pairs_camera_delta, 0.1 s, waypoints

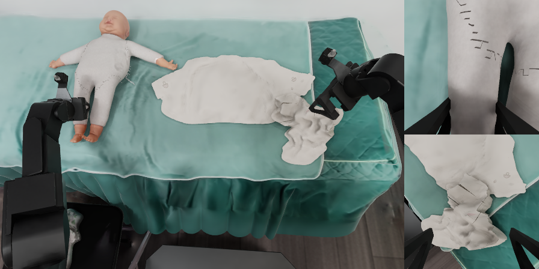R 319 -100 667, -26 11 96, 68 -69 26, 99. L -395 -90 835, 4 -20 98, 100 -2 -5, 43. Camera 738, -5 -40 -91

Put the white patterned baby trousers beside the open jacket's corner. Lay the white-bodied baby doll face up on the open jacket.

R: rotation rx=+0.1 ry=-0.1 rz=+0.3 grip=-1 | L: position x=-3 y=-23 z=-43 rotation rx=+10.8 ry=-0.2 rz=-0.2 grip=-43
